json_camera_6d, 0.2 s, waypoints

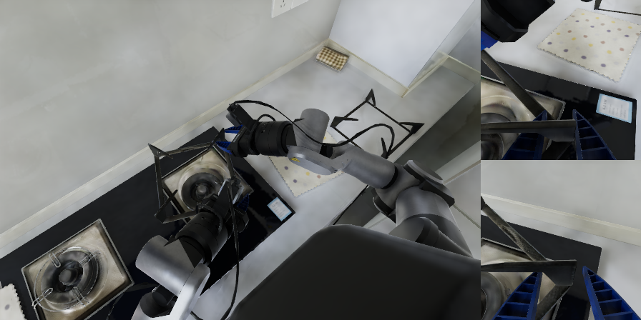R -52 -68 767, -73 -10 68, 50 -75 44, 45. L 0 95 680, 43 -37 82, 86 44 -26, 27. Camera 741, 0 -50 -87
{"right": {"position": [-0.052, -0.068, 0.767], "rotation": [-0.465, -0.658, -0.592, 0.502, -0.747, 0.435], "gripper": 0.045}, "left": {"position": [0.000, 0.095, 0.680], "rotation": [0.267, -0.821, -0.505, 0.862, 0.438, -0.255], "gripper": 0.027}}

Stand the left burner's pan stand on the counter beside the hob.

{"right": {"position": [-0.056, -0.068, 0.771], "rotation": [-0.462, -0.659, -0.594, 0.510, -0.745, 0.430], "gripper": 0.046}, "left": {"position": [-0.001, 0.095, 0.680], "rotation": [0.267, -0.820, -0.506, 0.862, 0.438, -0.255], "gripper": 0.000}}
